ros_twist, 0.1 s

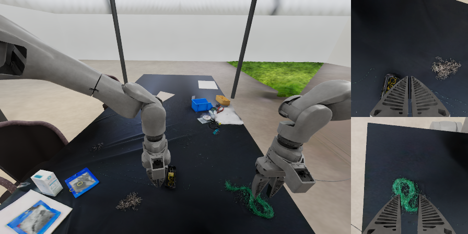R 185 -310 89, 0 0 -100, -1 100 0, 44. L 254 78 65, 1 1 -100, -18 98 0, 4. Base. Camera -118 22 589, 87 -3 -50, -3 -100 1

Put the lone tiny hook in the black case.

right_twist: {linear: {x: 0.000, y: 0.000, z: 0.000}, angular: {x: 0.00, y: 0.00, z: 0.00}}
right_gripper: {position: 0.045}
left_twist: {linear: {x: 0.160, y: -0.113, z: -0.030}, angular: {x: -0.04, y: -0.01, z: 0.04}}
left_gripper: {position: 0.003}
cmd_vel: {linear: {x: 0.000, y: 0.000}, angular: {z: 0.00}}
